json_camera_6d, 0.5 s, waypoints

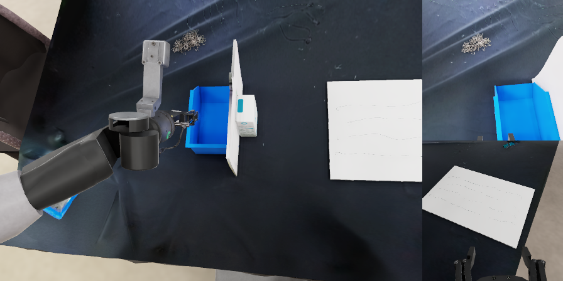R 559 111 604, -16 -52 84, 93 -36 -5, 70. L -65 -59 821, 21 -21 95, 98 7 -20, 39. Camera 858, -18 -29 -94
{"right": {"position": [0.559, 0.111, 0.604], "rotation": [-0.334, -0.772, -0.541, 0.930, -0.365, -0.052], "gripper": 0.070}, "left": {"position": [-0.065, -0.059, 0.821], "rotation": [0.020, -0.975, -0.221, 0.977, 0.066, -0.204], "gripper": 0.039}}

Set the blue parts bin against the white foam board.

{"right": {"position": [0.559, 0.111, 0.604], "rotation": [-0.334, -0.772, -0.541, 0.930, -0.365, -0.052], "gripper": 0.070}, "left": {"position": [-0.140, -0.078, 0.803], "rotation": [0.185, -0.943, -0.275, 0.932, 0.257, -0.254], "gripper": 0.070}}
